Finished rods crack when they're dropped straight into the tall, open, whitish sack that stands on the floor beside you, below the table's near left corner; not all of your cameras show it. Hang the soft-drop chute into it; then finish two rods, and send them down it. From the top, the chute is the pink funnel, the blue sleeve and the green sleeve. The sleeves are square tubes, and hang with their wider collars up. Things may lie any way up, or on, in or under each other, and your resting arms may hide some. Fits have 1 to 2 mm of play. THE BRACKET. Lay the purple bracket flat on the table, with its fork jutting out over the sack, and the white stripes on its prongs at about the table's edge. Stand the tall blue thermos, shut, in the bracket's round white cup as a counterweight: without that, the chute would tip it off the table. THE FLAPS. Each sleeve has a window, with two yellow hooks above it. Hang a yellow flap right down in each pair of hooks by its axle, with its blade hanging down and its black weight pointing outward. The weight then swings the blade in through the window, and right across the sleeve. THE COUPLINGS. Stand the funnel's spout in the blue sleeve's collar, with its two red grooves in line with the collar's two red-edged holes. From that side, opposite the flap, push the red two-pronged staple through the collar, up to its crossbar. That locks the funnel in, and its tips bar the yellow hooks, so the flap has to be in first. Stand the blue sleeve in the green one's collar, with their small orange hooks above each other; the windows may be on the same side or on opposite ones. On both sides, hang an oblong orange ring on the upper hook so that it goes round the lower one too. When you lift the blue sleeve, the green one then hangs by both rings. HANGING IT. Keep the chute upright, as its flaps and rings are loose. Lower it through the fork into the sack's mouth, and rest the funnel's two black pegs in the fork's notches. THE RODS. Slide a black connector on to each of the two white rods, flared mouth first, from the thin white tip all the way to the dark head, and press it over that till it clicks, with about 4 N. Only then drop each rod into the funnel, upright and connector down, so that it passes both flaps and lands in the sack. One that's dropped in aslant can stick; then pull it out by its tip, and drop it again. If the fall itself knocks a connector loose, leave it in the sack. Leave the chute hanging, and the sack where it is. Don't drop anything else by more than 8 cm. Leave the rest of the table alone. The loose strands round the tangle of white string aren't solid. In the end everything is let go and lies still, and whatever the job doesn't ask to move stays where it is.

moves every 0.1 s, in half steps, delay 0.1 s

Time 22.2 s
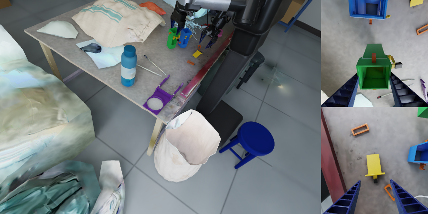C554 R615698541469593481434494575064e688632588 L555679540500600500554500416059e550590480

L502512499
R497504502502496493500 L500506497
R498506501502494486500 L499504498
R496508501502492483500
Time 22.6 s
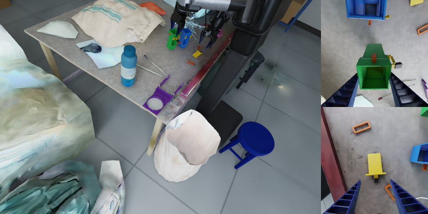C554 R615699540475595480432497573064e684631588 L556681540500600500554500416059e550591480

R494508502504492485500
R494504502503496490500
hold
hold
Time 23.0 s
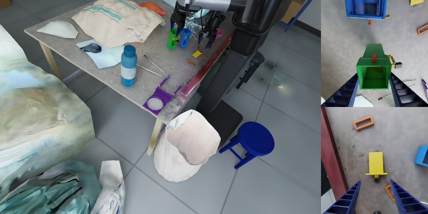C554 R615701540484597481429503571064e677631587 L555681540500600500554500416059e550591480

hold
hold
L499512498
L499522498501502502490
L499528496
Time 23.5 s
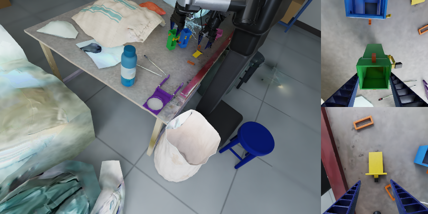C554 R615701541484597481429503571064e677631587 L555683540500600500553500415059e550592480

L500528497
L500516497500500500517
L499504498500500500517
L500500500500500500513
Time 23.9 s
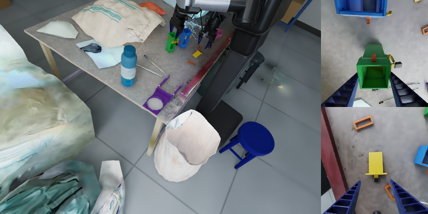C554 R615700540484597481429502570064e677631587 L555687539499600500553500415067e551594480

hold
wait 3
L500482500
L500466500
L498444504
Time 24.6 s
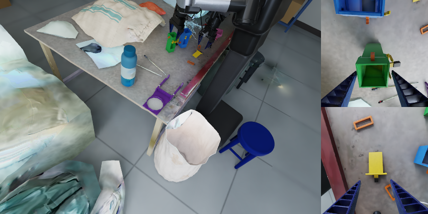C554 R615700540484597481429502570064e676631587 L555685539500600500553500415074e550593480

L500434503
L499456506
L500484503
L502498499
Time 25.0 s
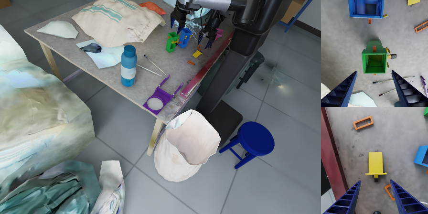C554 R615700540484597481429502570064e676631587 L555676539499600500553500415074e549588479

hold
hold
R495530496501500502500
R488556491
R496560488503500500500
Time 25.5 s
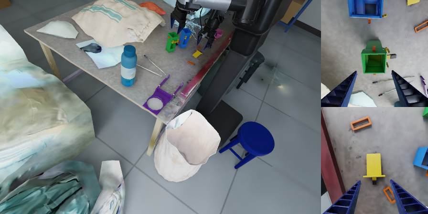C554 R613704540483597481429501570064e676632586 L555676539499600500553500415074e549588479

R497542492
R501530492
R501526494
R501526494
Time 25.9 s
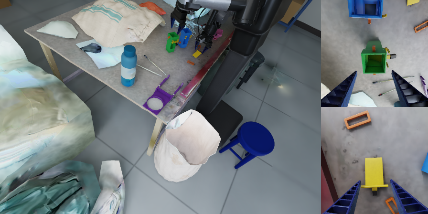C554 R612712539482597483429500571064e676634582 L555676539499600500553500415074e549588479

R500518497499500498460
R503508498499500498460
R502502499500500500460
R500500497500500500461
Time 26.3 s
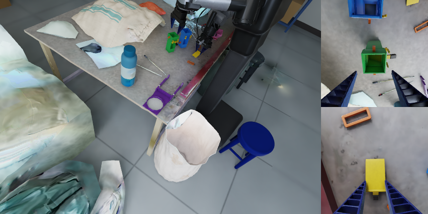C554 R612715539483597482429500571039e676635581 L555676539499600500553500415074e549588479

R500500497500500500461
R502500499500500500462
R502488499
R502478499
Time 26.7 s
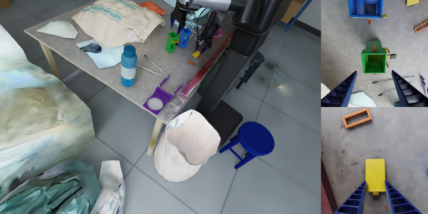C554 R612714538483597482429500570039e675635582 L555676539499600500553500415074e549588479

R498472501
R497470502
R497480502
R497492502
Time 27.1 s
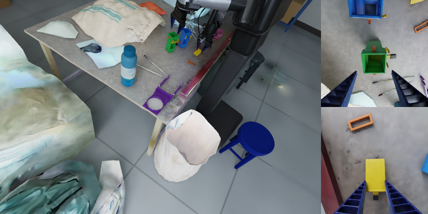C554 R612709538483597482429501570039e675634583 L555676539499600500553500415074e549588479

hold
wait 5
Le502528493
Le506558488
L504506499e513572488
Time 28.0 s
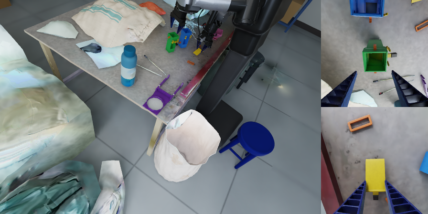C554 R612709538483597482429500570039e675633583 L555675539499600500552501415074e550591478

L502502499e517574490
L500504493e516560491
L498508487
L492504489
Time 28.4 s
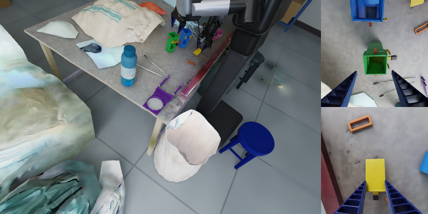C554 R612709538483597482429500570039e675633583 L556675541500600501552501415074e551600478

L493502490
L496502495
hold
hold
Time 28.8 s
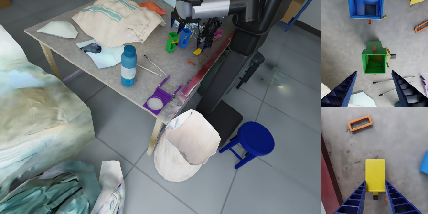C554 R612709538483597482429500570039e675633583 L555676540500600500552500415074e552602477

hold
hold
hold
hold
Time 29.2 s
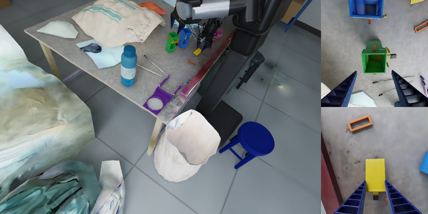C554 R612709538483597482429500570039e675633583 L555676539500600500553500415074e552603476

hold
R503484508494514499490 L508496507514492499460
R508466517490530500490 L516492515529484495460
R510462523489534498490 L521492514534482495468
R510464520489534498490 L524494515534482495488
